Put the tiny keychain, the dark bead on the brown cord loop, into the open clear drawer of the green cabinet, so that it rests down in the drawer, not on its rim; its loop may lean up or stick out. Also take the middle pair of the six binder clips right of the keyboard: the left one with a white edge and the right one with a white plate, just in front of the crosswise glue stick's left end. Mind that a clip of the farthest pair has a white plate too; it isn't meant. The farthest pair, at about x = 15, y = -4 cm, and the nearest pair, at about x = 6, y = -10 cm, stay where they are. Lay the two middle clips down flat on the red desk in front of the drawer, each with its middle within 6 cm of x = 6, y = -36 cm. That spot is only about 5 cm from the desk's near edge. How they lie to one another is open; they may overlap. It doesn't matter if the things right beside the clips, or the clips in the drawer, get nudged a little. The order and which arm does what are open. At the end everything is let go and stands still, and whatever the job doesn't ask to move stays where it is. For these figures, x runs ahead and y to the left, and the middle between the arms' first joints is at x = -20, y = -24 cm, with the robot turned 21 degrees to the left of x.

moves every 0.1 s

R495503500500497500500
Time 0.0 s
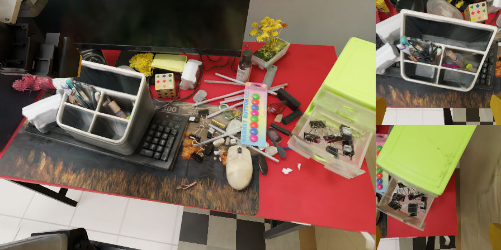C558 R581565297508588547598501482093 L433568320505590544599501487093

R490506499500493500500
R478514499499486500493
R466516499500479500493
R457516498502473500491
R455514498504472500495
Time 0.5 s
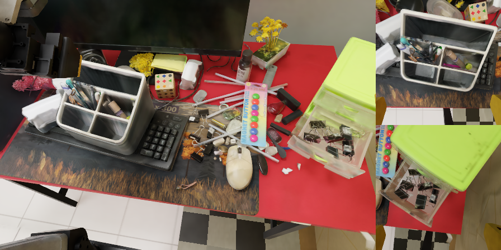C558 R572574296499591542600501500084 L433568320505590544599501487093

R469506500505479500500
R469507501505479501495
R466510502504477501495
R470508500503481501500
R467509499503479501494
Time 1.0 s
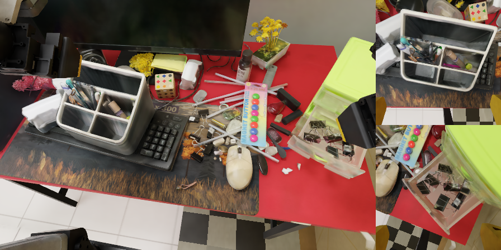C558 R561580296489591539597501525077 L433568320505590544599501487093

R465510499504478501494
R470508498504481501500
R468509498503480502495
R466510499504478502495
R470507498503481502500
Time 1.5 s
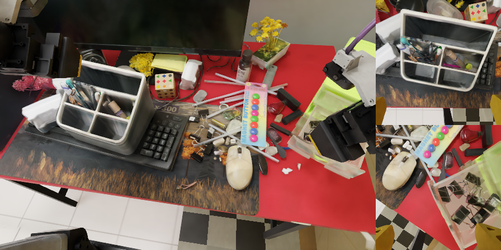C558 R550586295480592535588501548069 L433568320505590544599501487093

R467510498503480502494
R465511499503478502494
R470510498502481502500
R468512498502480502495
R465516499501478502495
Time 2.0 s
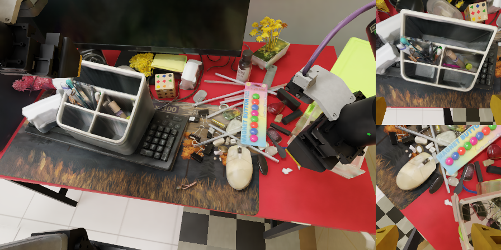C558 R540591295473591531574500567060 L433568320505590544599501487093

R470515499500481502500
R468517499499480502494
R465518499500478502494
R470514498500481502500
R467517497499480502495
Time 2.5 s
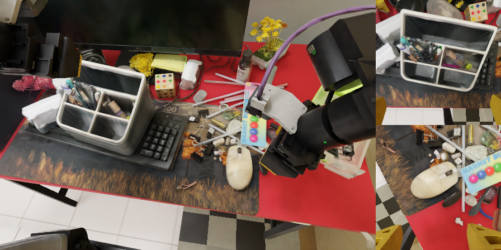C558 R529598294468592522556500583053 L433568320505590544599501487093

R465518497500478502495
R470515496500481502500
R468518495499479501495
R466518496499478501495
R470514496499481502500
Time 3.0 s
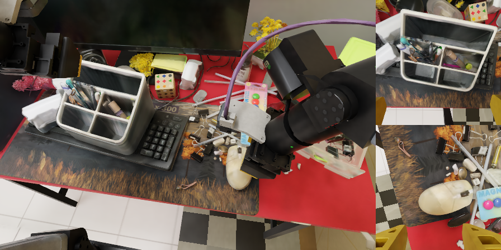C558 R518605294465593513535500594045 L433568320505590544599501487093

R468516496499480502494
R465515497500478502494
R469512496500481502500
R466513496499479502495
R463511499501477503495
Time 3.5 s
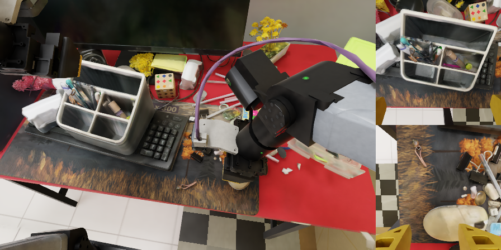C558 R509613293465594503513502599037 L433568320505590544599501487093

R468506500501481504500
R465509499500479504494
R463509498500478504494
R467505499500481504500
R467512496500482503500
